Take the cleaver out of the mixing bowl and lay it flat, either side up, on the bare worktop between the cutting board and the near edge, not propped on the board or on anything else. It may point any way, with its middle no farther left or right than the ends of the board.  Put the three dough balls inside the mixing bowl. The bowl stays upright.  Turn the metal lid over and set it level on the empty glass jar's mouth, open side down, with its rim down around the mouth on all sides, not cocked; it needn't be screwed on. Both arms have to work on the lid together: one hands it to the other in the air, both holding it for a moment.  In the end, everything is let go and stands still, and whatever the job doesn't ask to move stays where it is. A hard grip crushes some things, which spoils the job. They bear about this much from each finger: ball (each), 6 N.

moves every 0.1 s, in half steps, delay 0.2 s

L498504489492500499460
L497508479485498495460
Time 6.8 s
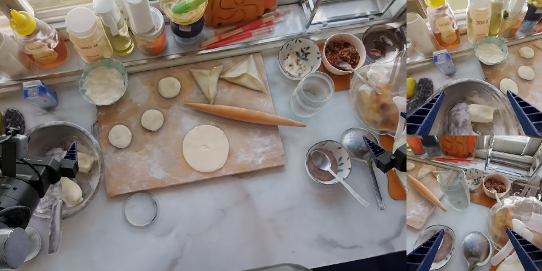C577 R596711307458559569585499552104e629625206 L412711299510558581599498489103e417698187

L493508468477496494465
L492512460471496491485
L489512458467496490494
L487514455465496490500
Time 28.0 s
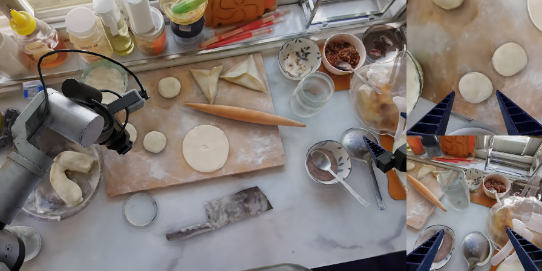C577 R596711307458559569585499552104e629625206 L446741309521596516558500419069e408660241

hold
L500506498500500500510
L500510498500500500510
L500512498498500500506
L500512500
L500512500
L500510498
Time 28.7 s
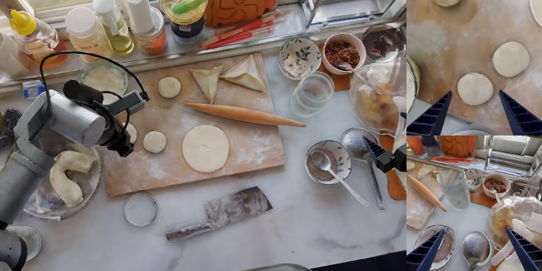C577 R596711307458559569585499552104e629625206 L446743309521597515558500419078e409660241

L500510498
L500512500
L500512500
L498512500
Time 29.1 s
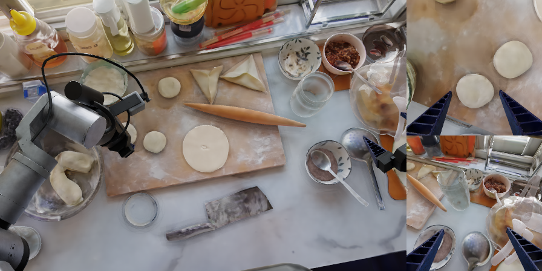C577 R596711307458559569585499552104e629625206 L446745309521597515558500419078e409661241

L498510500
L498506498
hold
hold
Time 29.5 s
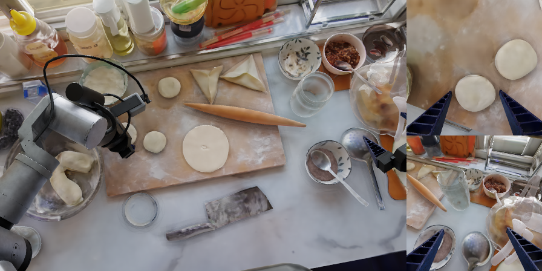C577 R596711307458559569585499552104e629625206 L446747309521597515558500419078e410662241

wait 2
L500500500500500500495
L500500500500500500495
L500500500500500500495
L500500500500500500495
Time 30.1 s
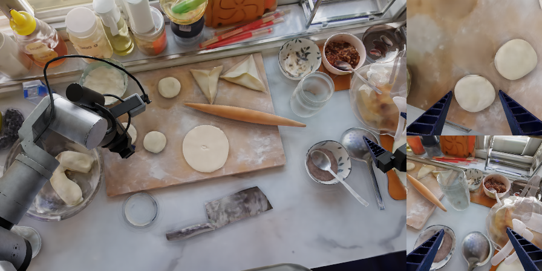C577 R596711307458559569585499552104e629625206 L446748309521597515558500419076e410663241

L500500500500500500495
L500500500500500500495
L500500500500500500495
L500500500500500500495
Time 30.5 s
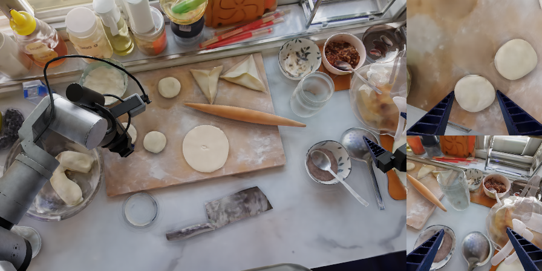C577 R596711307458559569585499552104e629625206 L446748309521597515558500419069e410663241

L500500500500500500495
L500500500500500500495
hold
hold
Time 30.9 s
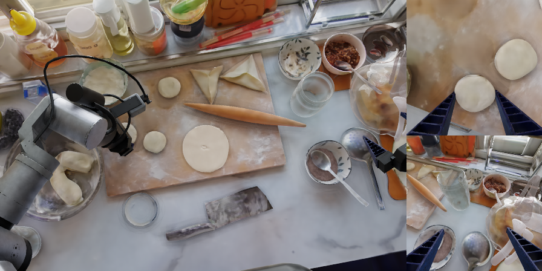C577 R596711307458559569585499552104e629625206 L446748309521597515558500419063e410662241

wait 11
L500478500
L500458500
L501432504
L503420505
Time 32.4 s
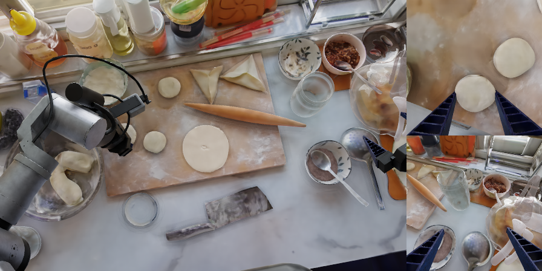C577 R596711307458559569585499552104e629625206 L446745308521597515558500419061e409661241

L503430505
L504446503
L504472501
L504488503
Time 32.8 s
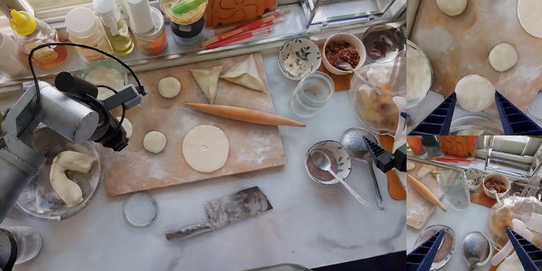C577 R596711307458559569585499552104e629625206 L446732309521597515558500419061e406655241

hold
hold
L483494493500494500500
L464488488500486500500
L446488483500482500500
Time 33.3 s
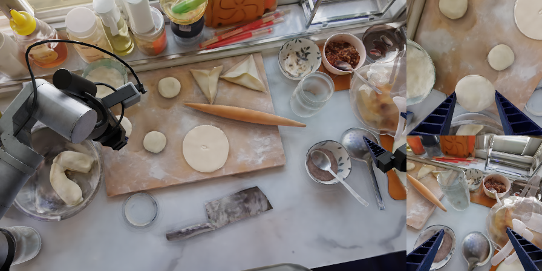C577 R596711307458559569585499552104e629625206 L446730309521597515559500419061e405654241

L445492479500480500500
L441496478500480500500
L443498478502480500500
L442502480502478500500
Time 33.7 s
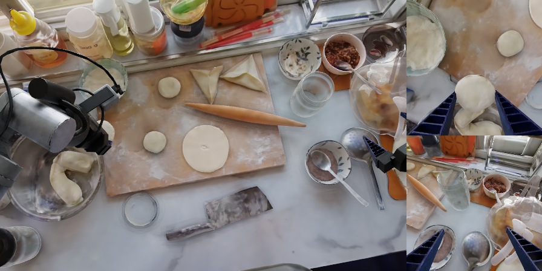C577 R596711307458559569585499552104e629625206 L434728305518597518569500428061e399651235

L442504480500480500500
L442508480500480498500
L442510480500480498500e480504462
L443514478500480500500e484506465
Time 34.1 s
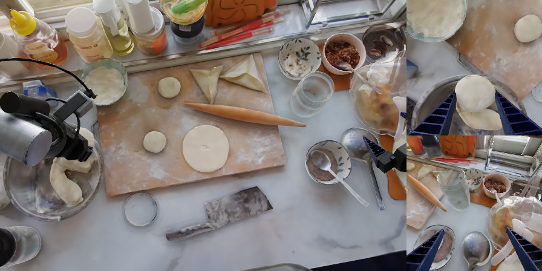C577 R596711307458559569585499552104e629625206 L422728301515597521579501439061e394650227

L441516480500478500500
L442520480500480500500
L446520481500480500500
L467514488500488500500
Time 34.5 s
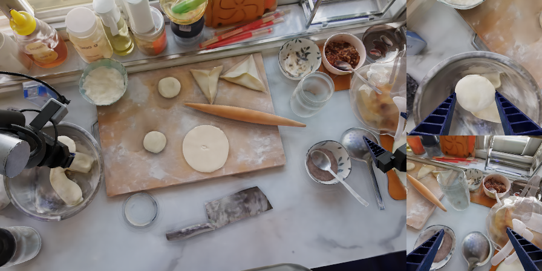C577 R596711307458559569585499552104e629625206 L410732296512597523587500451061e390650220

L475514492
L477518494
L471518491
L477514494
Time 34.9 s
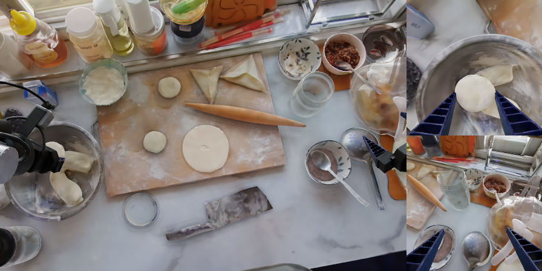C577 R596711307458559569585499552104e629625206 L403735294511597523590500457061e389650217

L486508498
L494508499
L496510499
L496512499
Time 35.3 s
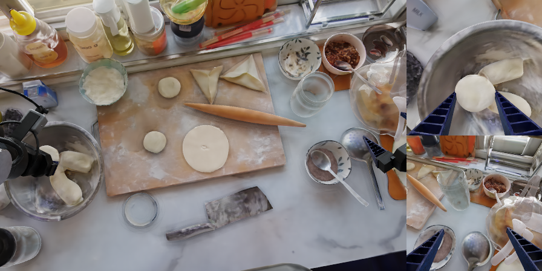C577 R596711307458559569585499552104e629625206 L399738292510597523591501457061e389651216

L496512499
L496512499
L494514497
L496512497
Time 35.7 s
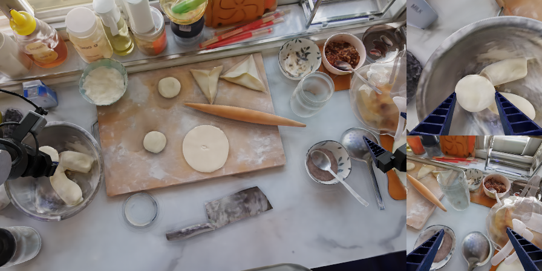C577 R596711307458559569585499552104e629625206 L399740292511597523591500458061e389651216

L498508498
L500502500
hold
hold
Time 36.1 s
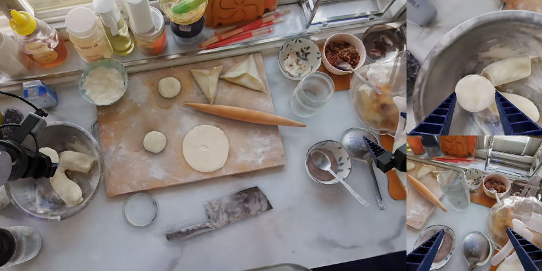C577 R596711307458559569585499552104e629625206 L398741292511597523591500458061e389652216

L500502502500498500509
L500500502500498500509
L508478501500500500505
L516456503
L537448510502500498500
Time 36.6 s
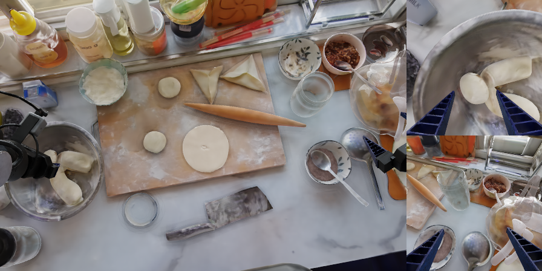C577 R596711307458559569585499552104e629625206 L398741292510597523591500458069e389652216

L557450514504498499500
L565462513504498499500
L563470513504498499500
L565480513504496499500
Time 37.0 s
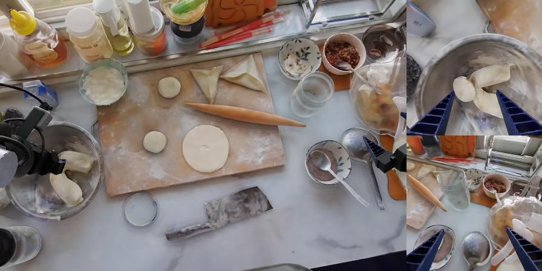C577 R596711307458559569585499552104e629625206 L406732293511596525592500460069e388648216

L567484513504496499500
L569488510504498499500
L567490511504498499500
L569496512505498497500e515526521
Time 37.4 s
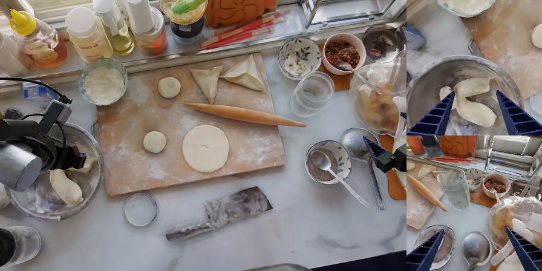C577 R596711307458559569585499552104e629625206 L419728296510595528593501463069e390649219

L567498511504496499500e516530523
L569500510504496499500
L569500512505498497500
L567504511505496497500
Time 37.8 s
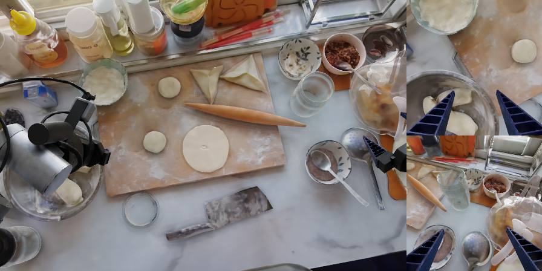C577 R596711307458559569585499552104e629625206 L433727299511594532594501466069e393653223

L565506511504496499500
L567512509504498499500
L565514511504496499500
L563520509502496498500
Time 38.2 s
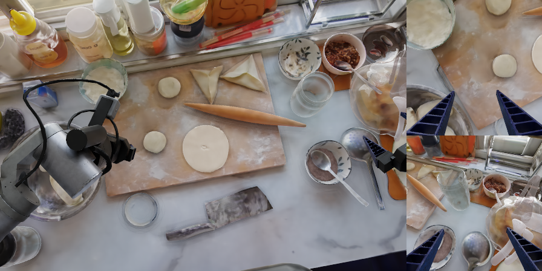C577 R596711307458559569585499552104e629625206 L446728301511593536595500469069e397658229

L559522510502496498500
L534516506e524528512
L524516504502498500500e519528505
L523522506
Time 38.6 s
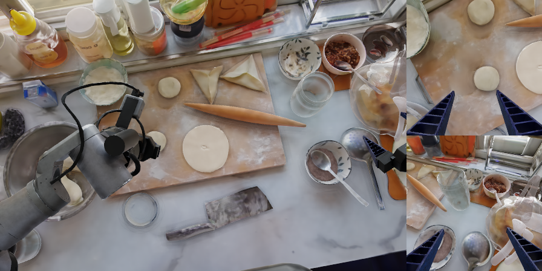C577 R596711307458559569585499552104e629625206 L458732303511592538596500471069e404664235

L528524503502498498500
L520520501
L512518500500496500500
L508516501
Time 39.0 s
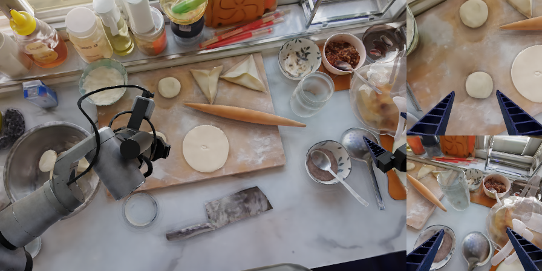C577 R596711307458559569585499552104e629625206 L463736304511591540596500473069e408668236

L504514501
L504512501500498498500
L504512501
L504514499
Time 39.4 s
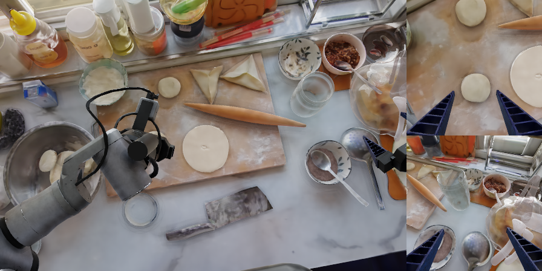C577 R596711307458559569585499552104e629625206 L465739305511591540597500474069e409670236

L504514499
L502508500
hold
hold
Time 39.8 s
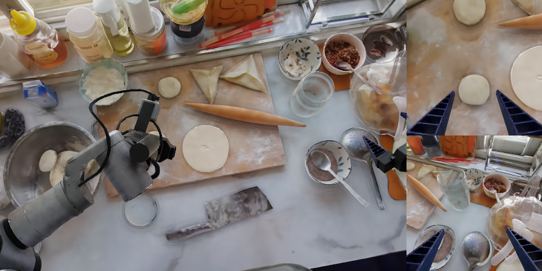C577 R596711307458559569585499552104e629625206 L466741305511591540597500474069e410671236

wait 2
L500504500
L500510500
L498514500
L498514500502500500500
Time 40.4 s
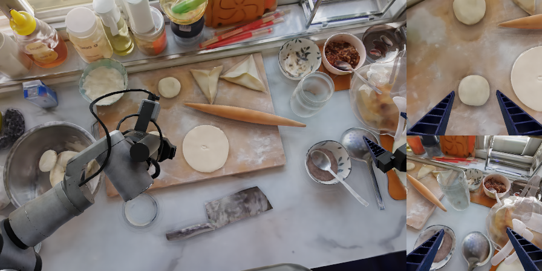C577 R596711307458559569585499552104e629625206 L466742305511591541597500475069e410672236

L498512500
L499510496
L498510498
L498512500
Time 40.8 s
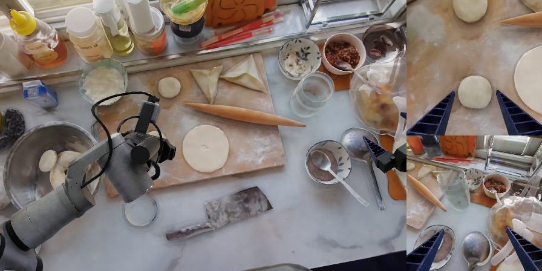C577 R596711307458559569585499552104e629625206 L465744305511590541597500475069e410673235

L498514500
L498514500
L498512498
L498506498
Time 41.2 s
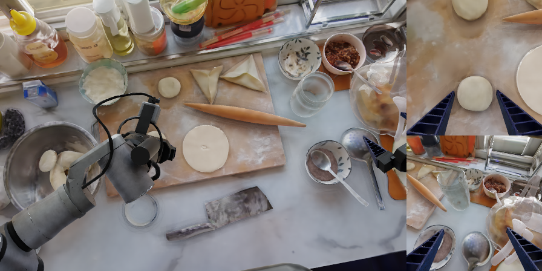C577 R596711307458559569585499552104e629625206 L465746305511590542597500475069e410674235

hold
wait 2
L500500500500500500495
L500500500500500500495
L500500500500500500495
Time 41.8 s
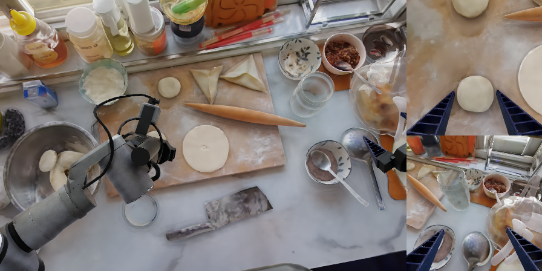C577 R596711307458559569585499552104e629625206 L465747305511590541597500475068e411674235

L500500500500500500495
L500500500500500500495
L500500500500500500495
L500500500500500500495
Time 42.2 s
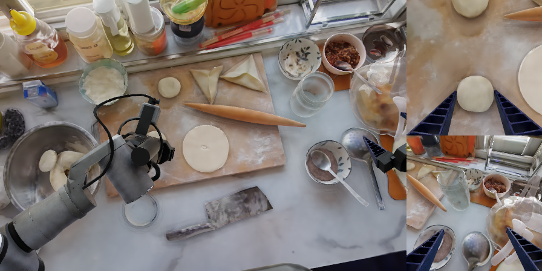C577 R596711307458559569585499552104e629625206 L465747305511590541597500475061e411674235

hold
hold
hold
hold
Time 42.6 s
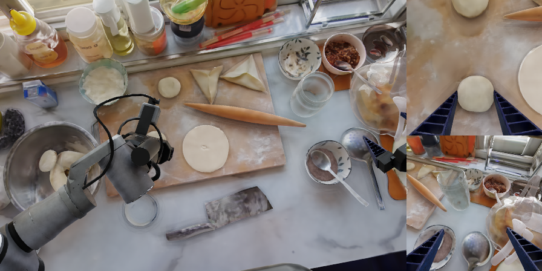C577 R596711307458559569585499552104e629625206 L465747305511590541597500475057e410674235

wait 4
L494478499
L490454496
L472428495
L459418489
L457432491
L469450493
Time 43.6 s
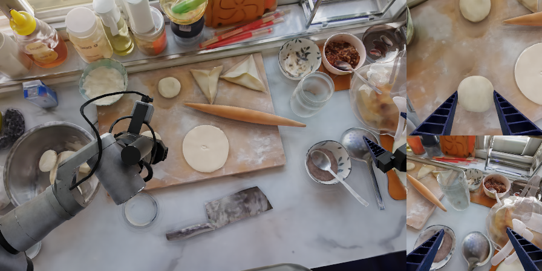C577 R596711307458559569585499552104e629625206 L461738303511591541597500475057e406669234

L485476495
L496490501
hold
hold
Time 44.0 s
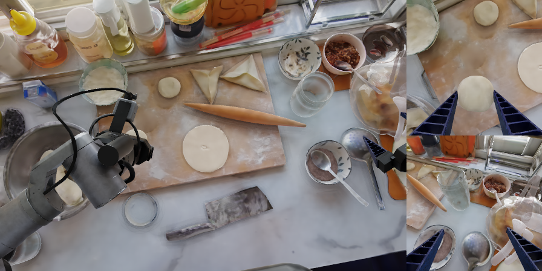C577 R596711307458559569585499552104e629625206 L455730302511590541597500475057e401663231

L481494491
L463488482
L443490476
L443490474
L440494474
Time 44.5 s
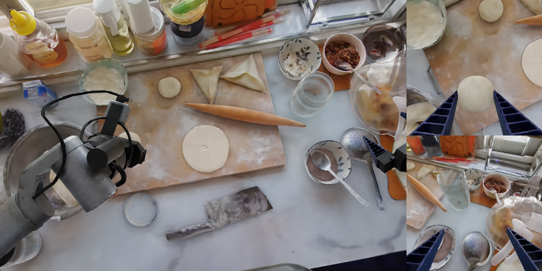C577 R596711307458559569585499552104e629625206 L450728299511590541597500474057e397661227

L442496474
L440500474
L438502473
L438506473e480478448
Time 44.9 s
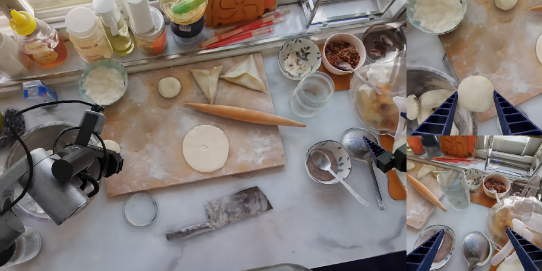C577 R596711307458559569585499552104e629625206 L438727294511590541597500474057e390655217

L440508472e482478450
L440510472
L438510473
L438514473
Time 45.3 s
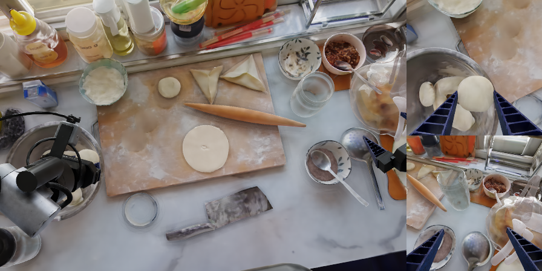C577 R596711307458559569585499552104e629625206 L426729288511590541597500474057e386649207

L438514473
L438518473
L441520476
L462514484
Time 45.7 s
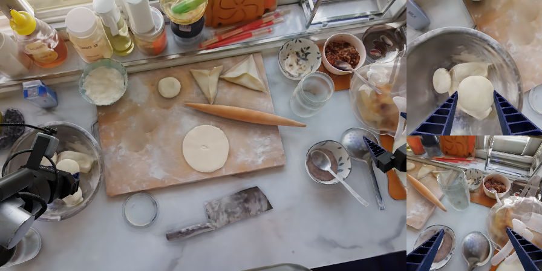C577 R596711307458559569585499552104e629625206 L413731283511590541596500474057e384643199

L470516487
L471518489
L470520485
L476514488
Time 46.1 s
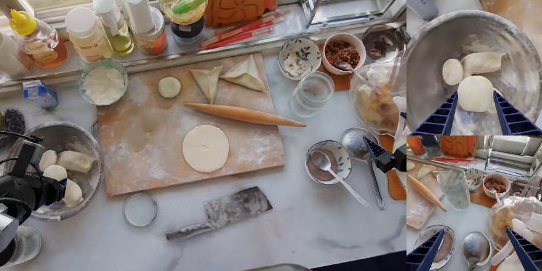C577 R596711307458559569585499552104e629625206 L406735280511590542597500474057e384640196

L487508494
L490510496
L492512497
L493514495
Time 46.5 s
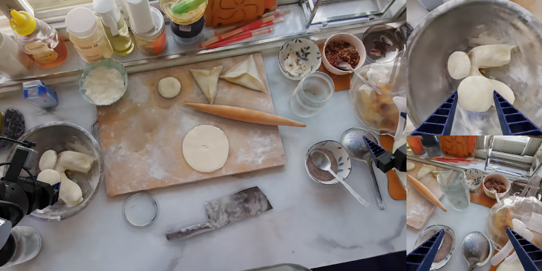C577 R596711307458559569585499552104e629625206 L402737278511590542597500474057e384640195

L494512497
L494512497
L494512497
L495512495
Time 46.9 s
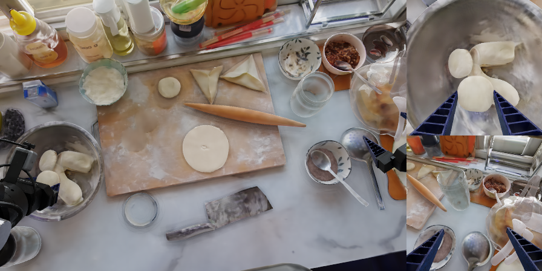C577 R596711307458559569585499552104e629625206 L400739278511590541597500474057e384641195

L496508497
Le501510496
hold
hold
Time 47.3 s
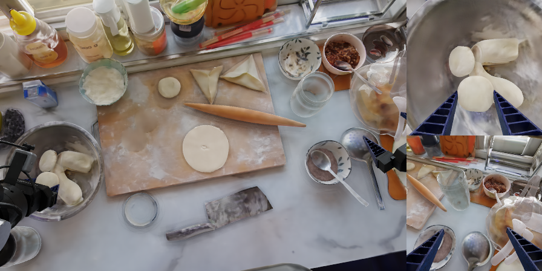C577 R596711307458559569585499552104e629625206 L400741277511590541597500474057e384642195

hold
hold
L500500500500500500513
L500498500500500500513
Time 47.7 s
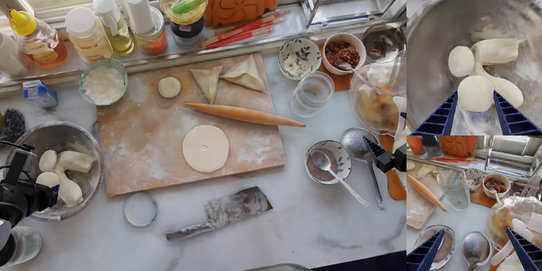C577 R596711307458559569585499552104e629625206 L400741277511590541597500475057e384643194

L509476508500500500508
L520456515
L537450535
L548458541
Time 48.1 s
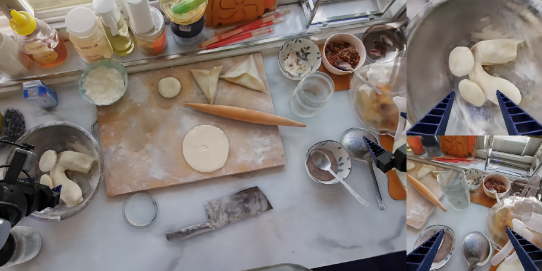C577 R596711307458559569585499552104e629625206 L401739278511591541597500475069e384642195

L534476530
L534482530
L542482538502500500500
L559480548
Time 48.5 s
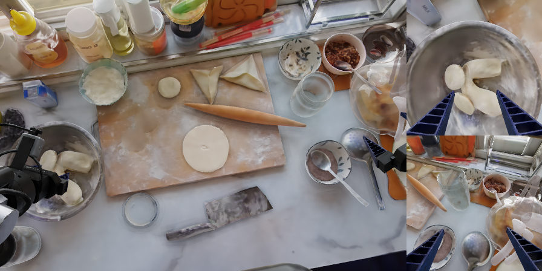C577 R596711307458559569585499552104e629625206 L407732284511590541597500475069e384643199

L557484546504500499500
L557488546
L557490546502502498500
L557492548502502498500
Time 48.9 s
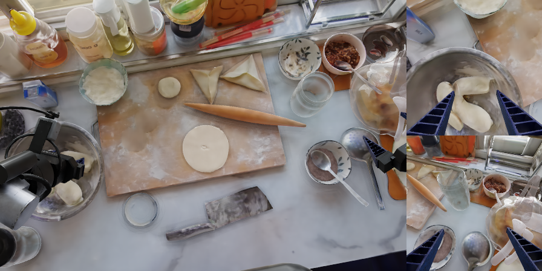C577 R596711307458559569585499552104e629625206 L418728293510590543597501475069e386650206

L553492547504500499500
L555496546e529540547
L555498546e532540548
L557496548503500496500
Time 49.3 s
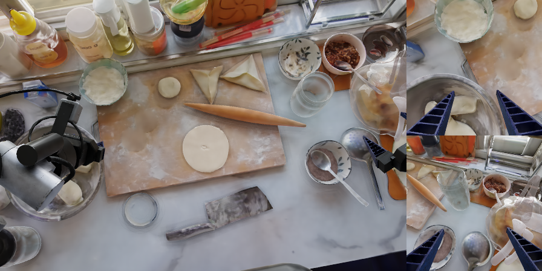C577 R596711307458559569585499552104e629625206 L429727303511589545597501475069e391657217

L553498549504500499500
L553504545
L555504546502500498500
L553504547
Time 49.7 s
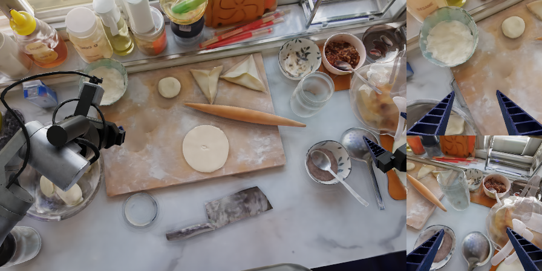C577 R596711307458559569585499552104e629625206 L440727313512588547597500475069e398663227

L551506545502500498500
L553508545504500501500
L553510545
L555512546502502498500
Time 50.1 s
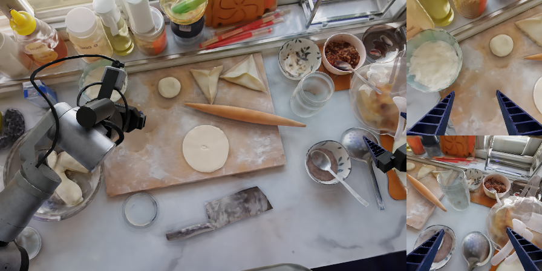C577 R596711307458559569585499552104e629625206 L451728322512587549597500475069e407667236

L551514547e555518534
L549520545502500498500e560518530
L550520543
L528512527
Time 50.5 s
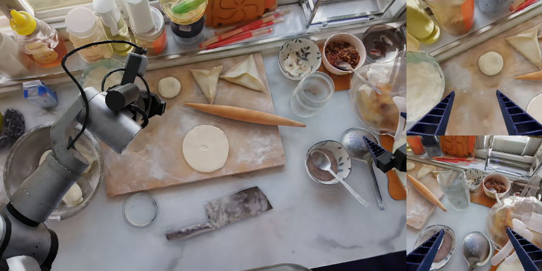C577 R596711307458559569585499552104e629625206 L462731332513586550597500474069e418669244

L523516520502498500500
L521520522
L528522517
L517516517502500500500
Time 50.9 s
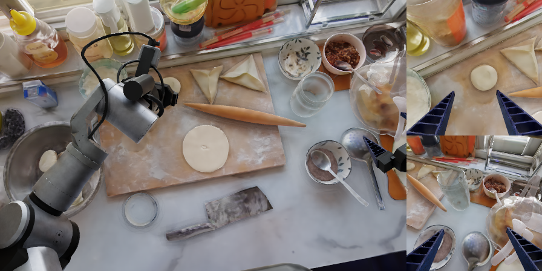C577 R596711307458559569585499552104e629625206 L468734338513585551597500475069e426671248

L512516512
L509516508
L507514505
L508512503
